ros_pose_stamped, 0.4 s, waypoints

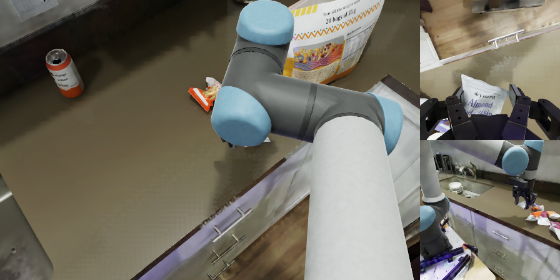R 441 -249 125, 0 0 -100, 12 99 0, 58. Camera 137 1 746, 46 -24 -85, -48 -88 -1
pose: {position: {x: 0.4411, y: -0.2488, z: 0.1249}, orientation: {x: -0.061, y: -0.998, z: -0.002, w: 0.002}}
gripper: {position: 0.0579}

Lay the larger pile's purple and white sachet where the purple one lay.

pose: {position: {x: 0.4764, y: -0.1407, z: 0.0626}, orientation: {x: 0.039, y: -0.999, z: -0.001, w: 0.001}}
gripper: {position: 0.0180}
